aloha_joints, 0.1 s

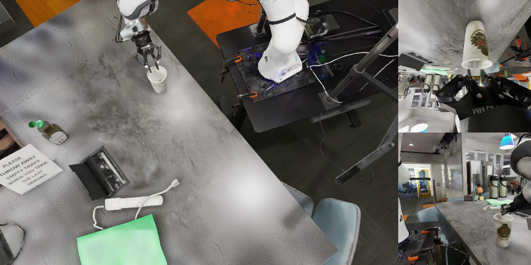R joints -39 37 13 -94 35 97 -139, 572 -112 177, -6 79 -61, -100 -8 -1, 32. Camera 620 616 1429, -11 -28 -95, -94 33 1
[-0.688, 0.652, 0.234, -1.642, 0.617, 1.699, -2.422, 0.36]

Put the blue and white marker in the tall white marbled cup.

[-0.720, 0.612, 0.223, -1.580, 0.604, 1.594, -2.367, 0.82]
